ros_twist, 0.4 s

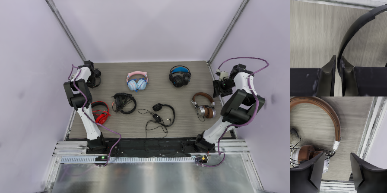R 318 -478 114, 26 3 -97, 8 -100 -1, 50. L 463 463 44, 7 53 -84, 99 10 14, 7. Camera -117 14 855, 51 2 -86, -1 -100 -2

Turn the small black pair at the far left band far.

right_twist: {linear: {x: 0.000, y: 0.000, z: 0.000}, angular: {x: 0.00, y: 0.00, z: 0.00}}
right_gripper: {position: 0.049}
left_twist: {linear: {x: -0.038, y: 0.008, z: 0.004}, angular: {x: -0.06, y: 0.07, z: -1.27}}
left_gripper: {position: 0.000}
